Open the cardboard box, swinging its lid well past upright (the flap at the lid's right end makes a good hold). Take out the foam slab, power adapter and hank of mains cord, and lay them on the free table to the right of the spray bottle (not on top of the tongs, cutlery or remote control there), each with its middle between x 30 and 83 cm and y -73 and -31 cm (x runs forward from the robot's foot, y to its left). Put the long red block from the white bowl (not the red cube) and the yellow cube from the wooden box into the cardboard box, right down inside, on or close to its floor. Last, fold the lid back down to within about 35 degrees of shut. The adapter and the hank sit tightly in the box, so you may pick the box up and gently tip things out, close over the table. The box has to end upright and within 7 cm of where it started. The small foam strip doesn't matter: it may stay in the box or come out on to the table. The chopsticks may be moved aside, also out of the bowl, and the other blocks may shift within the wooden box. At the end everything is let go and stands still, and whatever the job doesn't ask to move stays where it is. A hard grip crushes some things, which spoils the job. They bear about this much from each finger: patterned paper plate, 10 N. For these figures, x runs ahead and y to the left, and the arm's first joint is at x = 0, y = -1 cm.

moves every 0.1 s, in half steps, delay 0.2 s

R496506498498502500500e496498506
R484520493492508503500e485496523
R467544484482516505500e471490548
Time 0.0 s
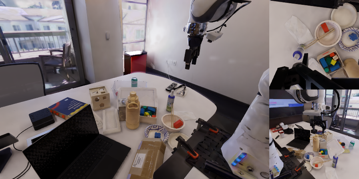C529 R578559414508600499435505424087e620451314

R444572474470528508500e449488579
R426596467460538509500e427488611
R414618465452548505500e405494638
R406636464446558501500e384508660
R401650462442566498500e365526673
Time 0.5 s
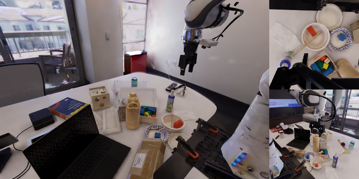C529 R570569408501599484426490434087e615451321

R401664460441570492500e353546678
R407674460441574486500e345570674
R415680459445574479500e342592662
R429684460448574473500e345610646
R444680464454570469500e354622628
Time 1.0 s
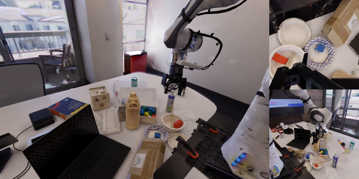C529 R551600394485584448405473483087e591457350

R458672467460566468500e369628607
R470658472466560470500e387624583
R479636477472552472500e406614564
R487606487479540477500e429594545
R490570497485528483500e452566527
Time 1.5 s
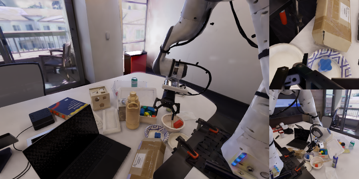C529 R544631384475573436404491528087e570475369

R490534505491518491500e473538514
R489508509496512494500
R489494511496508498500
R489490509496506500500
R490490505496506500500
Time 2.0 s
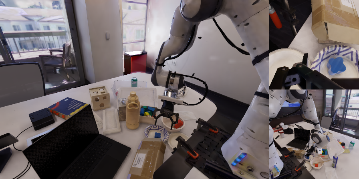C529 R544641382474571435407500538087e562485374

R492490503496506500500
R494494502
R496496500
hold
hold
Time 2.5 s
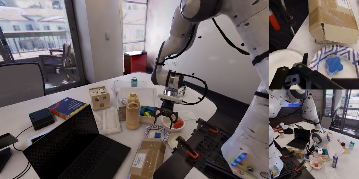C529 R543640383472570435408500540087e562485374

hold
hold
hold
R498508496500500500460
R495514490500500500460
R493530478500500500460
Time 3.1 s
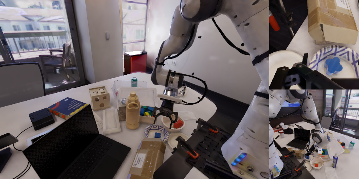C529 R542639383471570435409500540084e562486374

R488544469500498500460
R485558461502498500460
R483570459504496500460
R485570459506496500460
R485566459506494500468
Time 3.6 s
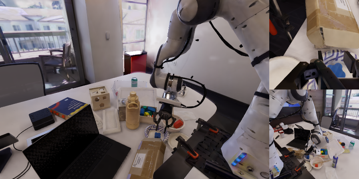C529 R540645377470569434409502542032e559489374

R488552467506494502478
R490538475506496502488
R493524484506496502500
R495516492506496502500
R488494497506496502500
